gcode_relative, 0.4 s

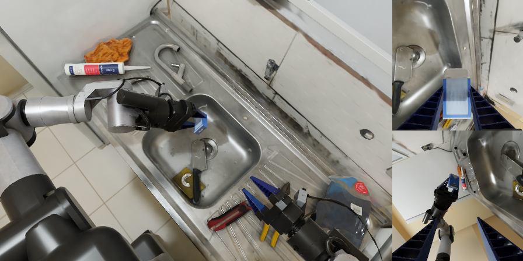R 392 23 174, 5 99 -16, -36 -13 -93, 67. L 428 276 143, 65 -31 -69, 68 -18 71, 43. Camera 197 30 925, 24 27 -93, 75 -67 0

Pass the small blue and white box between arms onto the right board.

T1 G91 G1 X0.0 Y0.0 Z0.0 A0.0 B0.0 C0.0 S68.3
T2 G91 G1 X-6.8 Y-54.8 Z5.3 A-10.2 B-8.1 C-2.8 S38.8
